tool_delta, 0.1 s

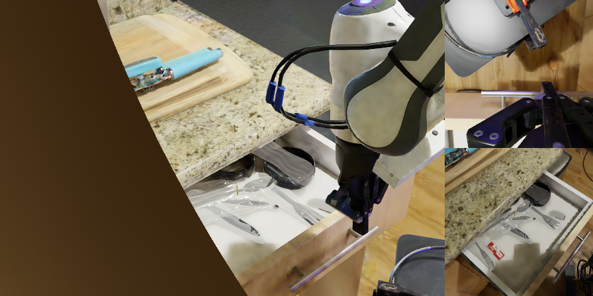R 201 738 768, 8 99 -7, -74 1 -67, 0. Camera 743, 0 61 79, 100 0 0

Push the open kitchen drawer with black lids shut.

R496505547499501501500
